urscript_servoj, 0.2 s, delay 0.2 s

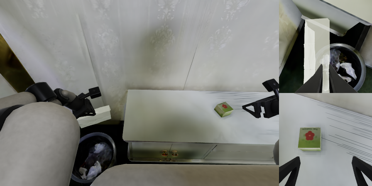R joints 25 45 43 -121 16 48 -55, 465 -449 559, 67 24 -70, 35 -94 1, 79. L joints -1 85 -13 -125 26 28 -45, 440 273 524, 18 -42 -89, -91 -41 0, 8. Torso joints 322. Base. Camera 67 58 1044, 70 0 -72, 1 -100 0
servoj([0.4334, 0.7858, 0.7589, -2.1108, 0.2767, 0.8299, -0.9612]) # right
rq_move(32) # right
servoj([-0.0203, 1.4802, -0.2289, -2.1899, 0.4504, 0.4872, -0.7932]) # left
rq_move(231) # left
set_torso([0.322])
set_base([0.000, 0.000, 0.0000])

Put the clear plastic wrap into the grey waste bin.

rq_move(27) # right
servoj([0.0457, 1.6912, -0.2920, -2.2365, 0.6368, 0.3910, -0.5664]) # left
rq_move(255) # left
set_base([0.000, 0.000, -0.0003])
